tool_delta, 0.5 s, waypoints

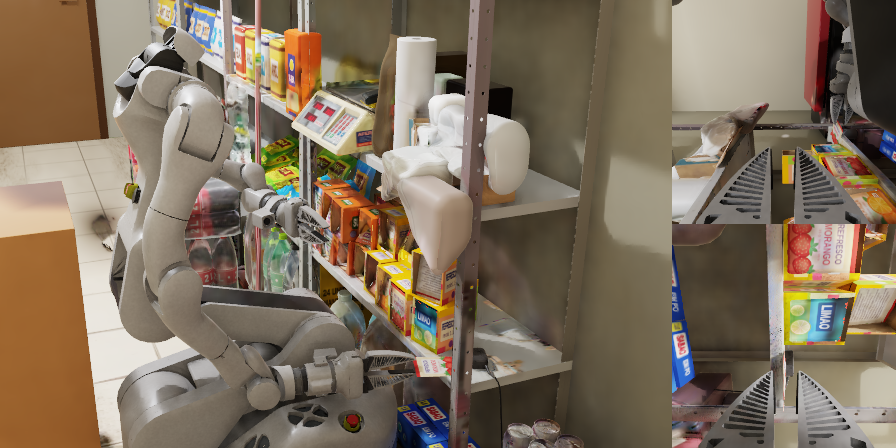R 163 910 1562, 97 0 26, 0 -100 0, 29. L -32 695 1837, 56 0 -83, 1 100 0, 29. Camera 915, 0 34 94, 100 0 0

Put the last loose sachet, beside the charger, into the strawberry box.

R498501520501501500474 L500500500499499500501
